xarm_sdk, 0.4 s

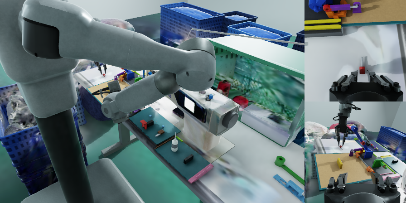R 318 69 123, 48 79 -37, 88 -42 23, 58. L 414 458 20, -2 -25 -97, -100 5 1, 26. Camera -124 -763 711, 50 65 -58, 80 -61 0
right.set_servo_cartesian([318.5, 68.8, 123.0, 148.1, -63.9, 93.6])
right.set_gripper_position(553)
left.set_servo_cartesian([413.8, 458.3, 19.6, 179.7, -14.7, -92.8])
left.set_gripper_position(245)

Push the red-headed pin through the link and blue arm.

right.set_servo_cartesian([318.3, 68.6, 122.8, 148.2, -63.9, 93.4])
right.set_gripper_position(549)
left.set_servo_cartesian([414.1, 455.2, 13.2, 179.6, -14.9, -92.7])
left.set_gripper_position(249)
